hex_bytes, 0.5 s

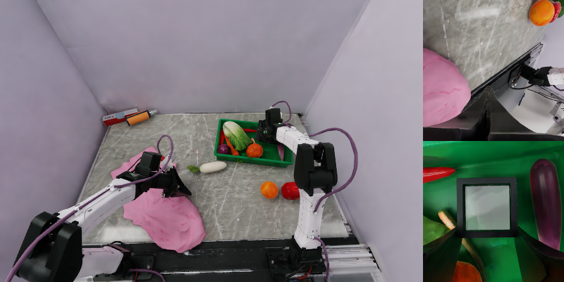R 287 775 621, 14 77 62, 97 1 -23, 68. L -87 706 304, 74 64 22, 63 -77 12, 0. Camera 823, 0 79 62, 100 -1 0

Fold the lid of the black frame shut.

8068037F780880A7F905F800800800800800800FFF
